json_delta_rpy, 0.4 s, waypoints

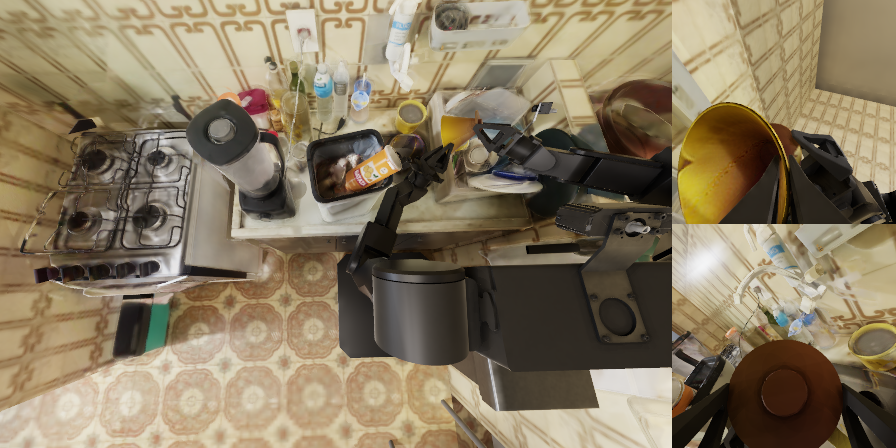R 432 -92 307, 67 73 -12, 53 -58 -61, 80. L 396 -16 275, 45 -40 80, -89 -10 45, 7. Camera 43 313 822, 24 -1 -97, -2 -100 0

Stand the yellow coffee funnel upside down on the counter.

{"right": {"position": {"x": 4.3, "y": 0.2, "z": 2.5}, "rotation": {"roll": 0.7, "pitch": -0.5, "yaw": -0.1}, "grip": 0.62}, "left": {"position": {"x": -0.4, "y": -0.4, "z": -0.3}, "rotation": {"roll": 0.0, "pitch": 0.1, "yaw": -0.1}, "grip": 0.00}}
